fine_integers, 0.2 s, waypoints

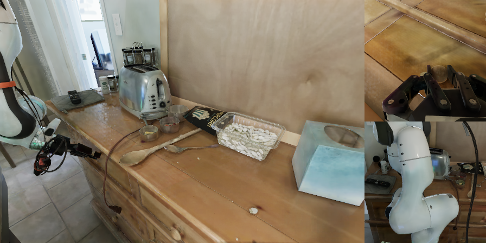R 388 92 -145, 72 -33 -61, -13 80 -59, 36. Camera 282 -590 339, 57 66 -48, 75 -66 -1
38838,9191,-14525,-4663,22685,-6738,3605

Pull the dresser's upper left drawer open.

32611,8250,-14496,-3853,25140,-7827,0
